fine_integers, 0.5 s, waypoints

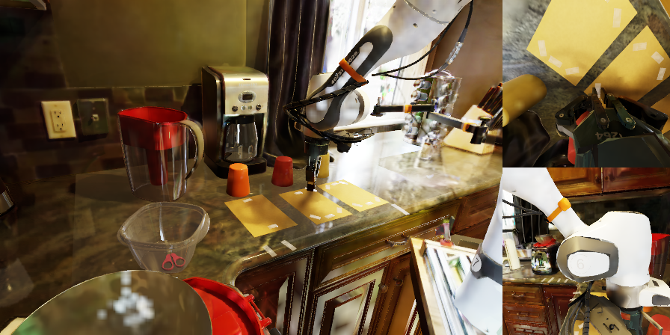R 424 -258 23, 0 0 -100, 1 100 0, 13. Camera 326 593 416, 31 -87 -37, -94 -35 4
42440,-25783,2332,-187,-31376,43,1289

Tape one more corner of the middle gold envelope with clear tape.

42611,-25688,2662,-210,-31379,42,3101
